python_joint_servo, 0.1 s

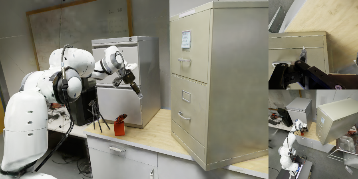R joints 12 14 -4 -84 -26 111 64, 708 5 319, 30 -38 -87, 75 66 -2, 83. Camera -177 -528 627, 81 53 -25, 53 -84 -6
arm.servo_j([0.206, 0.249, -0.061, -1.461, -0.461, 1.933, 1.117])
arm.gripper.move(0.083)

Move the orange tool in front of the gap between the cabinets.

arm.servo_j([0.235, 0.369, -0.018, -1.314, -0.325, 1.786, 1.172])
